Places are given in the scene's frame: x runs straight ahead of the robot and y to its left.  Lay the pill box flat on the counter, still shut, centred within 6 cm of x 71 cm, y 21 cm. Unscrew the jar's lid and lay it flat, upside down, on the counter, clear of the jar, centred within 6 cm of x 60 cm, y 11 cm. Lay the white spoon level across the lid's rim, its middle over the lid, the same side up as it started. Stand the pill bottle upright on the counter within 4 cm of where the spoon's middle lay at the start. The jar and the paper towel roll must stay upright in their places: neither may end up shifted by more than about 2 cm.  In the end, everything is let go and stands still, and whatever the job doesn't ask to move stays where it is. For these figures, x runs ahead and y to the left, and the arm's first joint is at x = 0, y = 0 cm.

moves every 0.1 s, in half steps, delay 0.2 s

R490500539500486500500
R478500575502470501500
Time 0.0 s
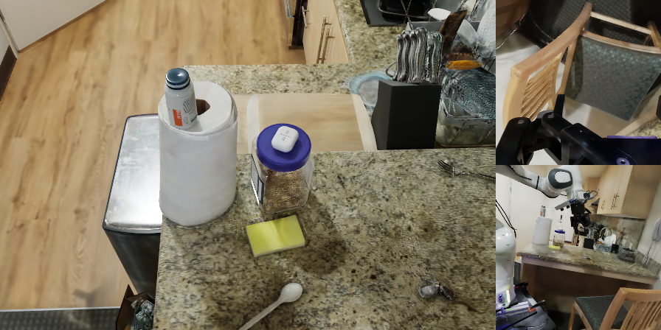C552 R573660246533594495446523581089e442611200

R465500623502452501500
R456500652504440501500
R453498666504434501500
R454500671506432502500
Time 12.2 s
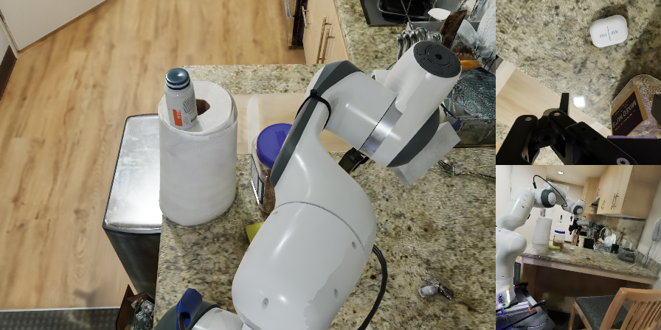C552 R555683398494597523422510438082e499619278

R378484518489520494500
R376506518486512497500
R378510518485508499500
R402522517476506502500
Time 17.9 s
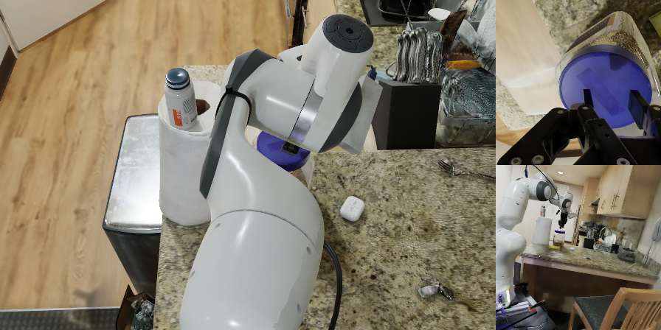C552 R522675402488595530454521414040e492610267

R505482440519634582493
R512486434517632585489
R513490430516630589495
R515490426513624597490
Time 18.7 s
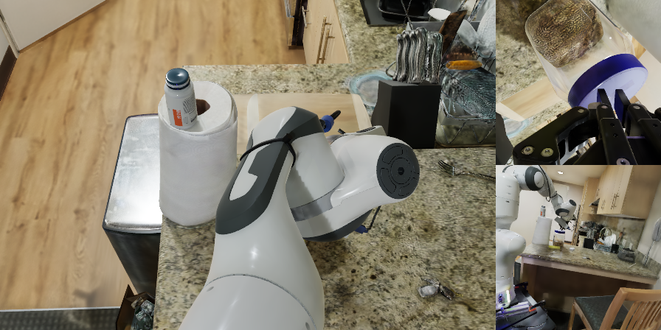C552 R524677392472571564417448522013e487601249

R511534466504568574500
R505544487502552556500
R506548502502542546500
R504534518502528529500
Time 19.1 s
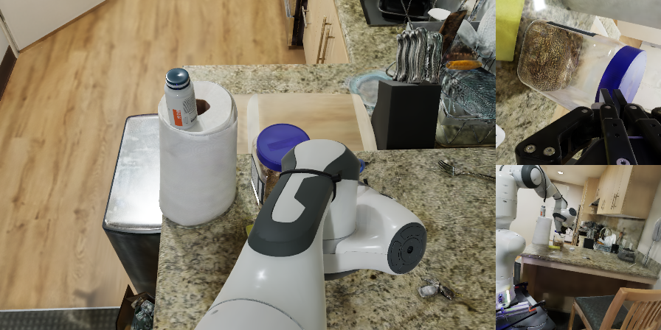C552 R524682387470557577464419546008e486600246

R503518527501520513500
R506502524502514505500
R510486519504512501500
R515480512504512500500
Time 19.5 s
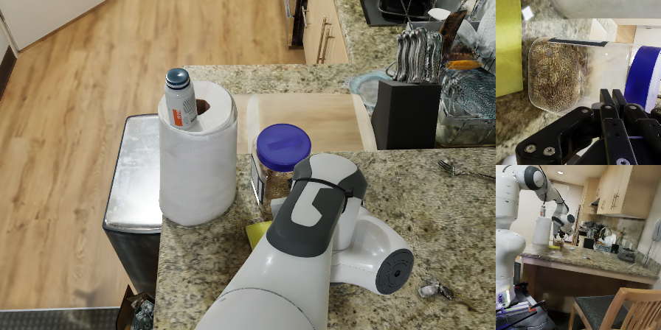C552 R523690388469553579481415550007e487601249

R519480507504512500500
R518480504504512500500
R516482504503510499500
R512484502503508499500
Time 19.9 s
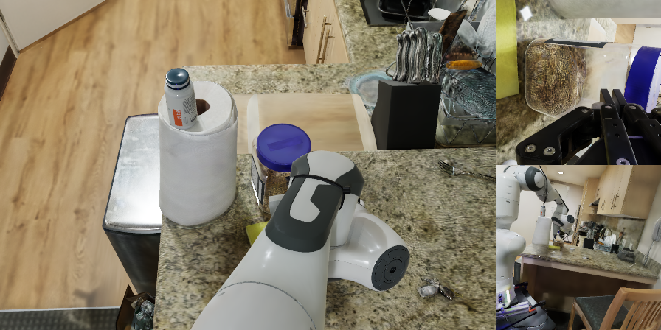C552 R522690390470552580482415549007e487602250

R507488498
R504490495
R502494494
R500494494
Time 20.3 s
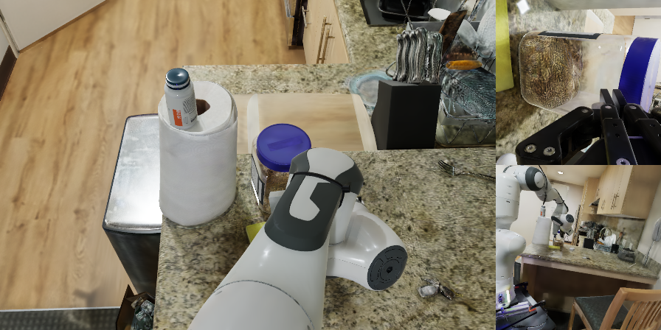C552 R524689391473552581484414549007e487602250

R500498494
R498500495
R496502494
R496504494
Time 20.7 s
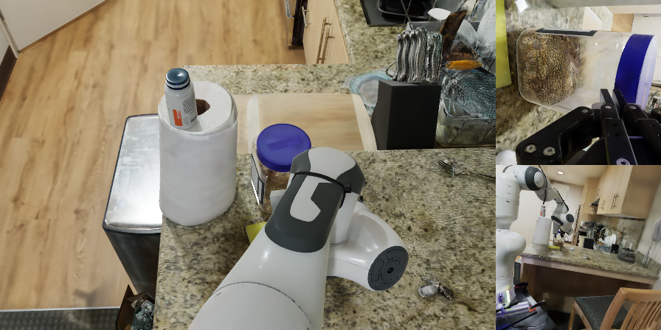C552 R525688391474551582484414549007e487602250

R496504494
R497502497
hold
hold
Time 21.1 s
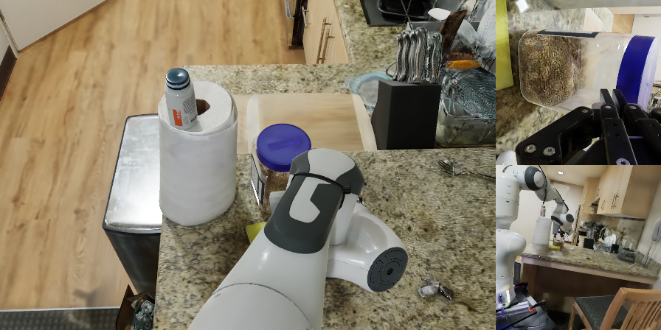C552 R524688390474552582484414549007e487601250

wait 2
R499500504
R495500507
R495498509
R493498512
R496498511
R498498510
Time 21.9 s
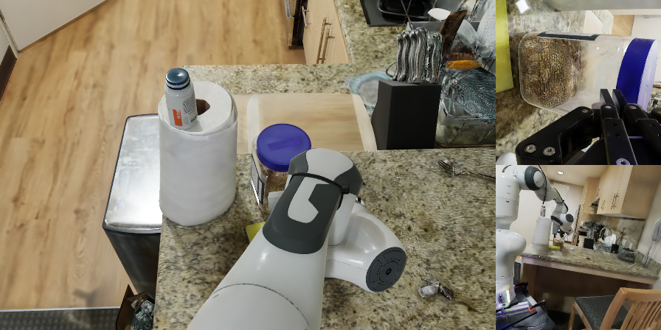C552 R523688390473552581484414549007e487601249

R503498510
R503498510
R503498510
R503500510
R503502510500502500540
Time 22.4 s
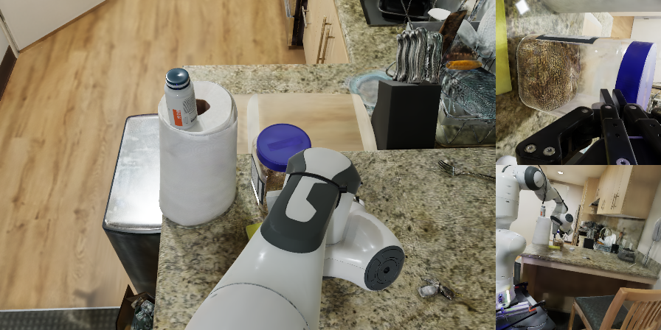C552 R523688390473551581484414549007e486601249

R501504509500500500540
R501506509500500500540
R501506509500500500539
R501504509500500500530
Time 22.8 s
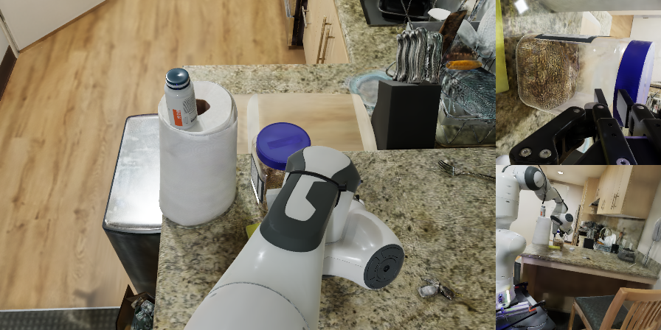C552 R523687391473551582484414549023e487601250

R502502505500500500521
R503490497500500500512
R505480487
R506468485498500499500
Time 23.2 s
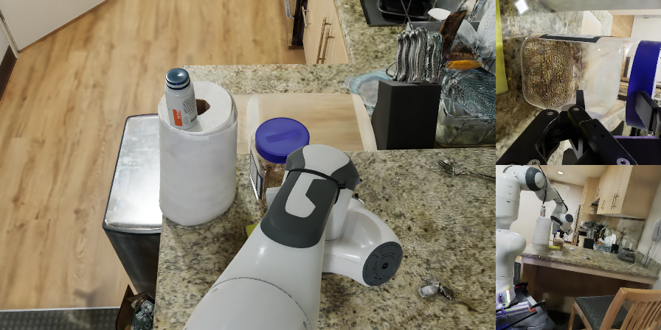C552 R523688392473551581484414549057e487602251

R504460482494500498500
R502464490491498497500
R496474500489498496500
R491486512491498497492
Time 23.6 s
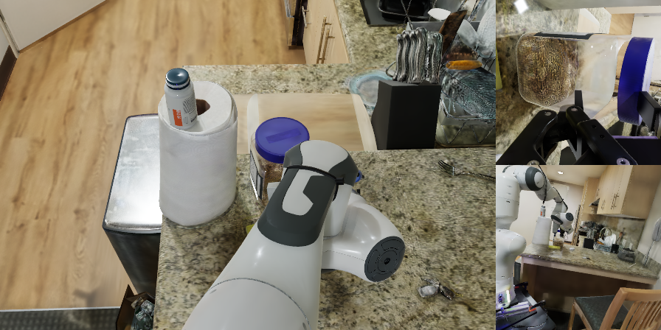C552 R524684393474553581485415550058e487602250

R488498521495498496492
R492504516497498497493
R498510510
R502510501
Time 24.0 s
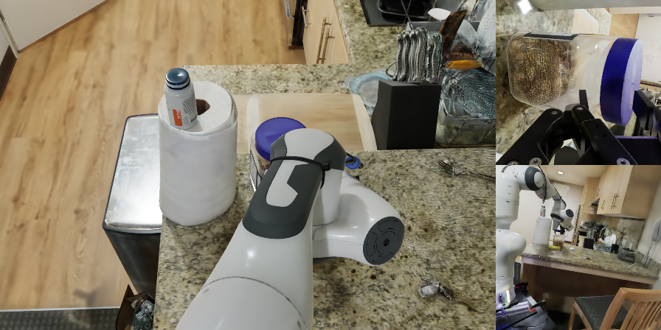C552 R522681395474554580484416552050e486602250

R503506497
R502504494
R502502494
R502504494
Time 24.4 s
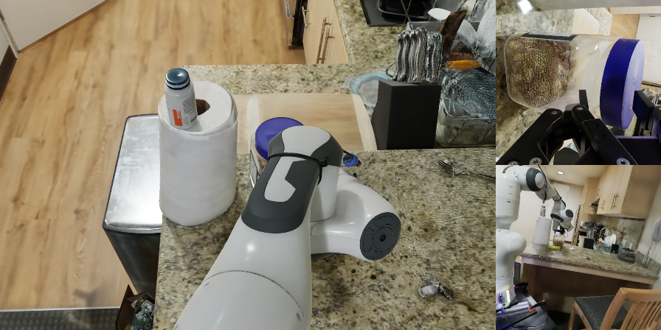C552 R522682396474554580484416552050e486602252

R502502494
R501502496
R501500496
R501500496
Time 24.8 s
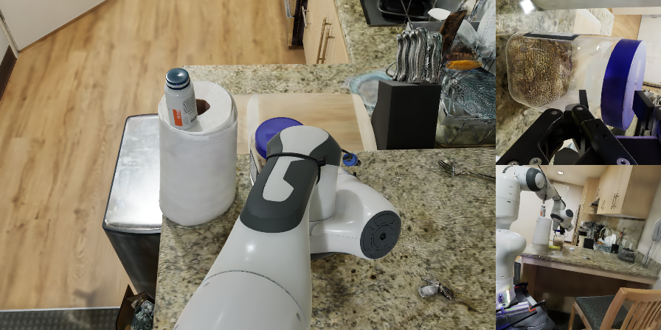C552 R522682396474555579483417553050e486602252

hold
hold
hold
hold
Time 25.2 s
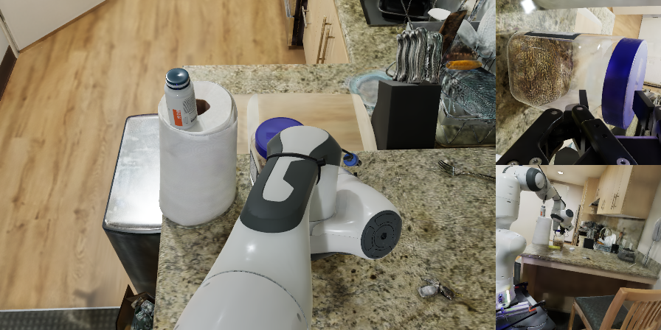C552 R522683396474556579483417553050e487602251

hold
hold
hold
hold
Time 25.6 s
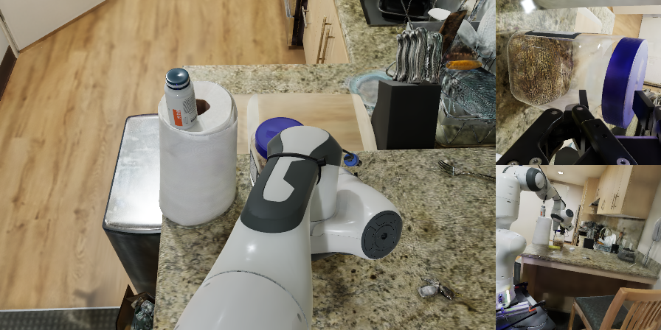C552 R522683396474556579483417553050e487602251

R496500505
R496500511
R495500519
R495500526
R499500525
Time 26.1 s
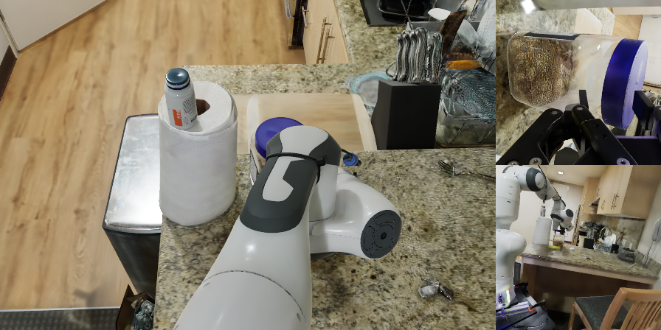C552 R522683396474556579483417553050e487602252

R502502522
R504504517
R505504515
R505502515500502500460
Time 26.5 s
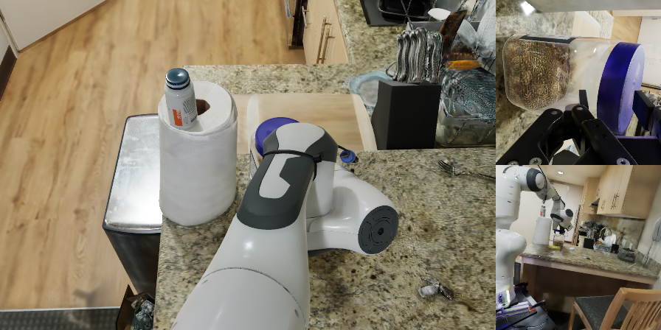C552 R521682397474556579483417553050e487602252

R506502513500502500460
R505502510498502499460
R502502505498500499463
R499504502498500499471
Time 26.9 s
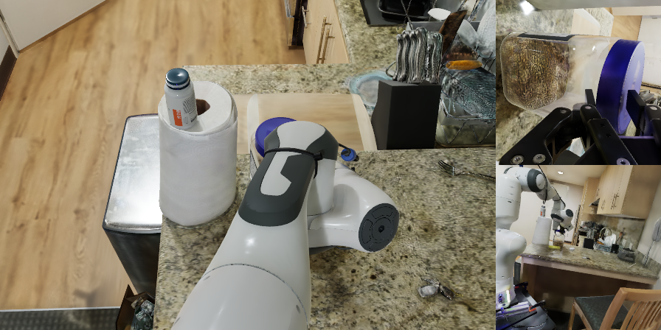C552 R521682399474555579483417553034e487603253

R498504499500500500471
R498504499500500500471
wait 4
R499502491
R499502485
R499500478
R500500472
R502500467
R501498462
R501488462
R501476464
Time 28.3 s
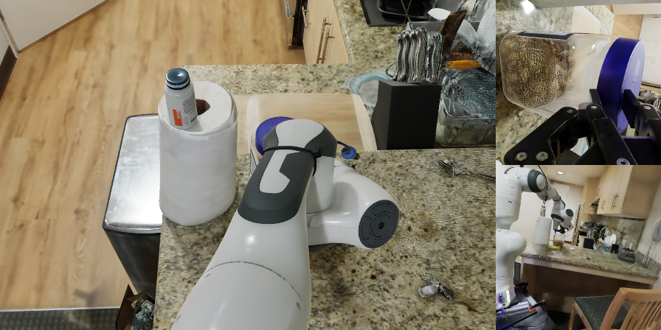C552 R522682399474556579483417553029e487603254

R499460468
R500442472
R499430474
R498420476
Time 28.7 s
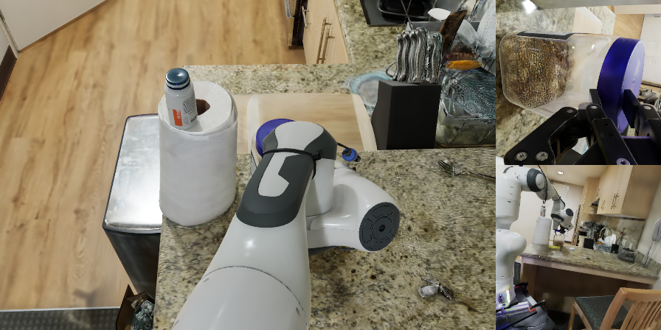C552 R522682398475557578483418554029e487602252

R498434478
R497448480
R496466482
R498478482
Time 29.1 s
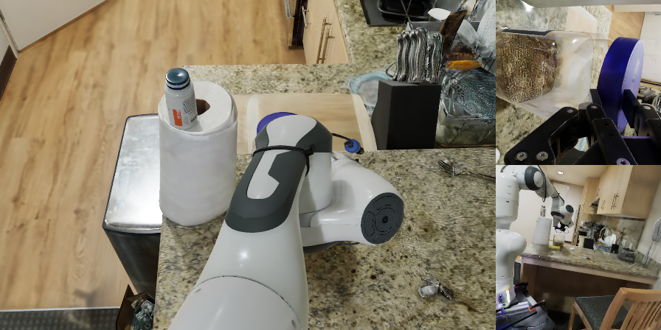C552 R522675397476557579483418554028e485601249

R498484482
R497484484
R497488486
R496492488
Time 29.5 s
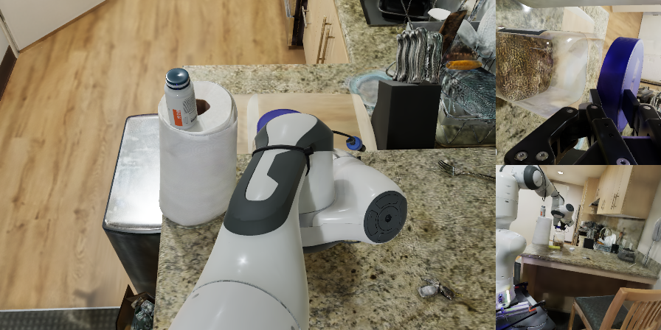C552 R522673396475556579483417554028e485601248

R496498492
R498502495
hold
hold
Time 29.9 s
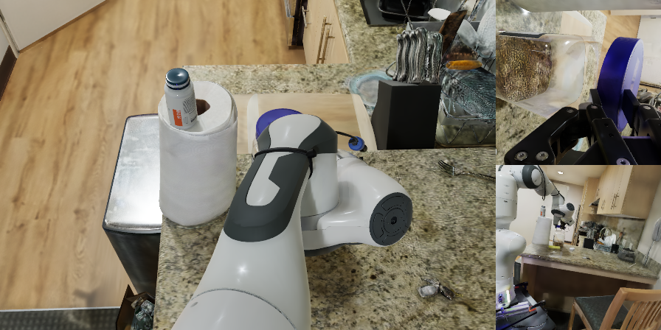C552 R522671395474556579483417553028e485600246

hold
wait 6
R512496490496512516490
R526494476492522533490
R545490453485542563490
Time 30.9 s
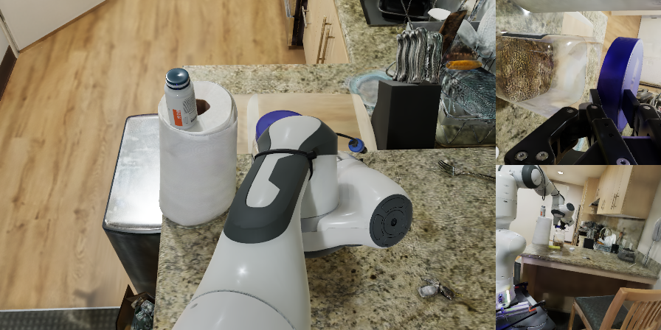C552 R522671394474556579484417554028e485600246

R559486432481556585490
R563492423477564600490
R556496423477568607490
R547508430476568611490
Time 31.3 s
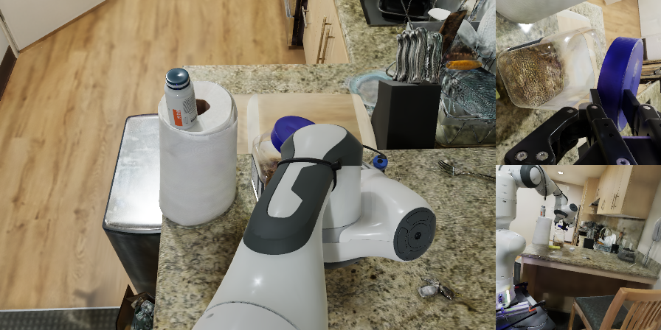C552 R529671388474555579521423560028e485600244

R539518440475568612490
R535528447474566614490
R535534453474566616490
R534536455474566616490
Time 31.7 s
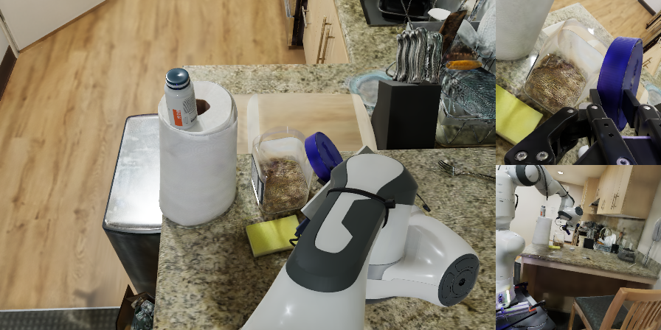C552 R538673378472551581575458552028e486599240

R537538458474566616490
R539540459474566616490
R542544462474566616490
R544548461474564616490
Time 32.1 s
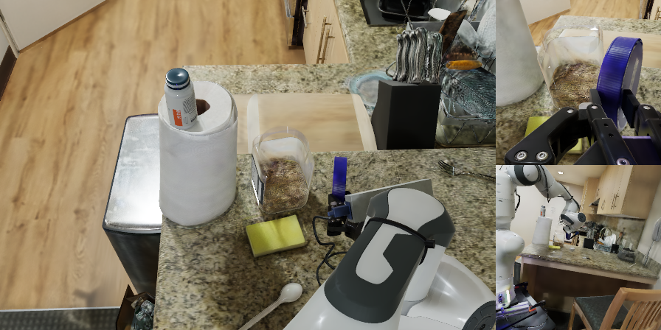C552 R543679370471547584596516524028e487599239

R546552462473562618490
R549556461475560619490
R551558461475560619490
R547568466478554605490
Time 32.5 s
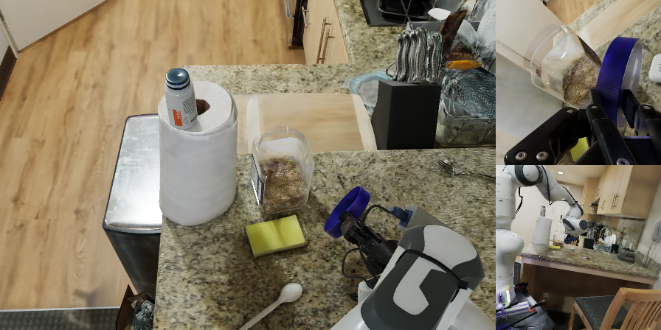C552 R548686363472543586571569489028e490600239

R542576473481546591490
R530572488490532560490
R522564499496518535490
R518544496500510517490
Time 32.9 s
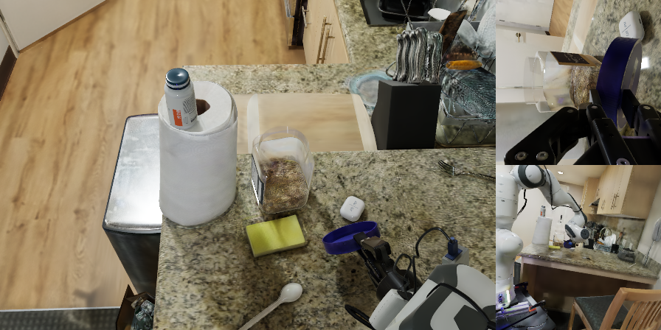C552 R554696357472540588523591466028e494601242

R519524488501506509490
R522514482502506505490
R523514479503506503490
R518518481
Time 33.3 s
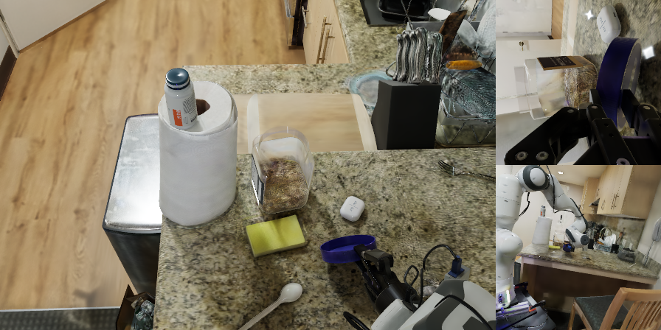C552 R555703355472539588512592463028e497602246

R514520484
R512522492501504498514
R510524497501502498508
R510532497497502497515
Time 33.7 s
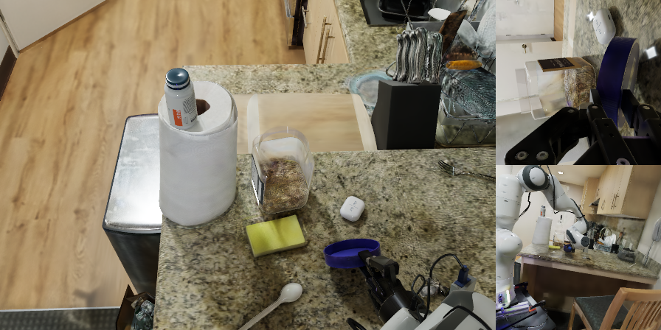C552 R556704352472538588510593464027e498603245

R511538498494502493509
R513544494488502491505
R516550491485502490500
R516552491481502489500
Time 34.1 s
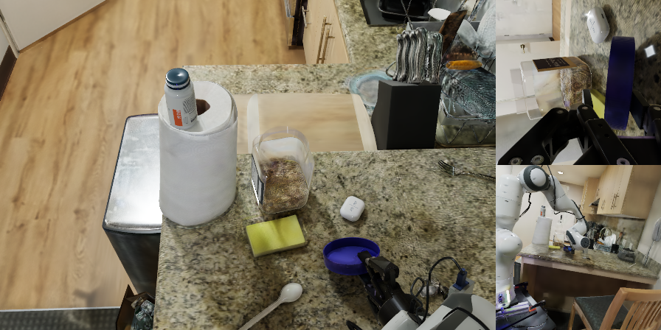C552 R556706352472539588509592462042e499603246

R514552492479502488500
R511548498478502490500
R511542500480504490500
R512532502483504494500
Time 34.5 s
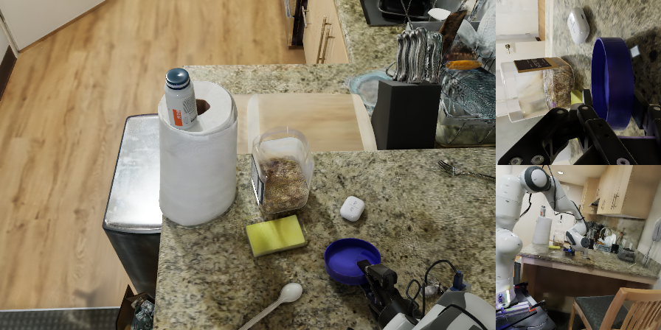C552 R557713349473547584513588455042e499603247

R511526504485504494500
R515520493489504494500
R519516484491504495500
R524512470493504495500
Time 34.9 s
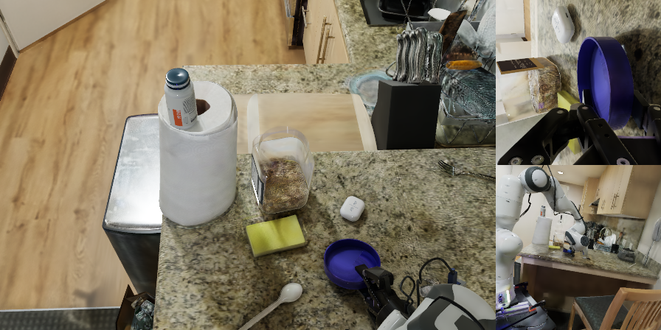C552 R557716348474552582514586451042e499603248

R527510457495504496500
R523508462497504497500
R516504474
R507498486
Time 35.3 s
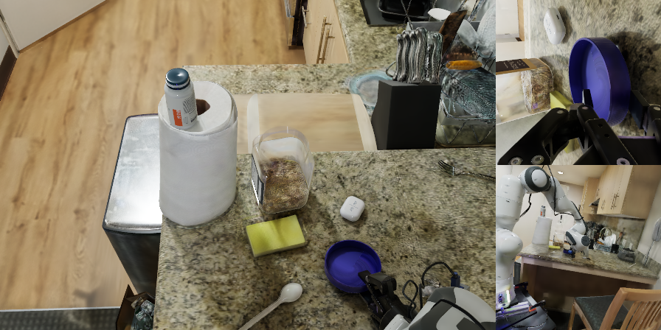C552 R559717345475554580515584448042e499603247

R503496493
R500496494
R502496494
R502496494
R501496496
hold
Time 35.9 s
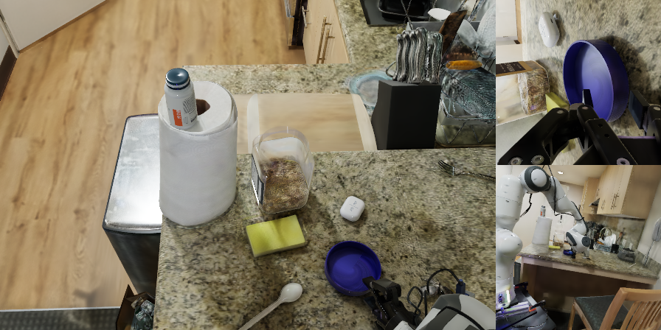C552 R560718343476554580515584448042e500603247

hold
hold
hold
hold
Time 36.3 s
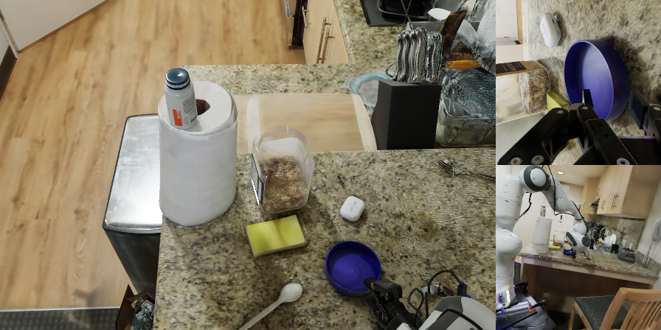C552 R560717342476554581515584448042e499603246

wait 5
R503480493
R506458485
R489436479501474479500
R471420474504448461500
